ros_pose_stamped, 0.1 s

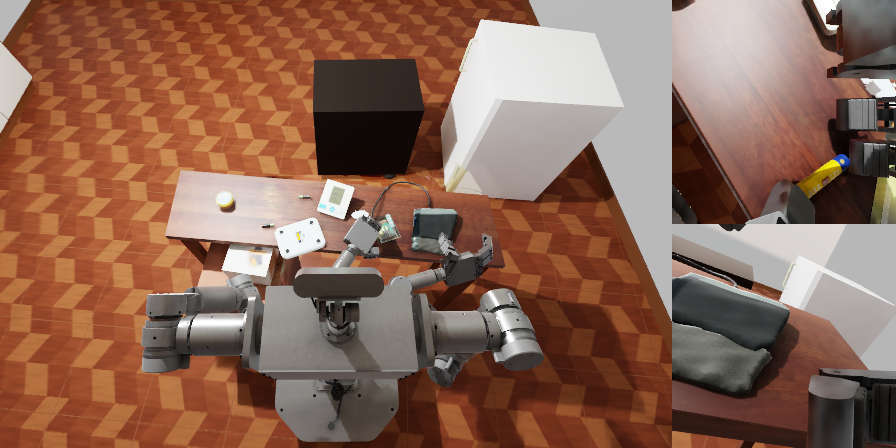R 361 -437 116, 94 -2 -35, 12 95 27, 123, tips -60 -29 152, -103 -170 146, -78 -189 142, -6 -90 64. L 424 -110 12, 7 6 -100, 99 -15 6, 34, tips -57 86 125, -63 132 123, -34 141 123, -11 105 32. Camera -151 7 1247, 46 -1 -89, -1 -100 0
right_pose: {position: {x: 0.3610, y: -0.4367, z: 0.1158}, orientation: {x: 0.130, y: 0.812, z: 0.076, w: 0.563}}
right_gripper: {position: 0.1229}
right_thumb: {thumb_x: -0.0604, thumb_y: -0.0290, thumb_z: 0.1519}
right_index: {index_x: -0.1029, index_y: -0.1696, index_z: 0.1461}
right_middle: {middle_x: -0.0778, middle_y: -0.1891, middle_z: 0.1424}
right_ring: {ring_x: -0.0056, ring_y: -0.0899, ring_z: 0.0638}
left_pose: {position: {x: 0.4241, y: -0.1099, z: 0.0125}, orientation: {x: -0.756, y: -0.654, z: -0.046, w: 0.000}}
left_gripper: {position: 0.0339}
left_thumb: {thumb_x: -0.0568, thumb_y: 0.0860, thumb_z: 0.1252}
left_index: {index_x: -0.0633, index_y: 0.1324, index_z: 0.1232}
left_middle: {middle_x: -0.0339, middle_y: 0.1411, middle_z: 0.1231}
left_ring: {ring_x: -0.0112, ring_y: 0.1050, ring_z: 0.0323}

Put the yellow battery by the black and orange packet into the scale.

right_pose: {position: {x: 0.3608, y: -0.4368, z: 0.1157}, orientation: {x: 0.130, y: 0.812, z: 0.076, w: 0.563}}
right_gripper: {position: 0.1231}
right_thumb: {thumb_x: -0.0604, thumb_y: -0.0283, thumb_z: 0.1520}
right_index: {index_x: -0.1030, index_y: -0.1698, index_z: 0.1460}
left_pose: {position: {x: 0.4244, y: -0.1097, z: 0.0142}, orientation: {x: -0.756, y: -0.653, z: -0.046, w: 0.000}}
left_gripper: {position: 0.0323}
left_thumb: {thumb_x: -0.0568, thumb_y: 0.0858, thumb_z: 0.1253}
left_index: {index_x: -0.0634, index_y: 0.1327, index_z: 0.1233}
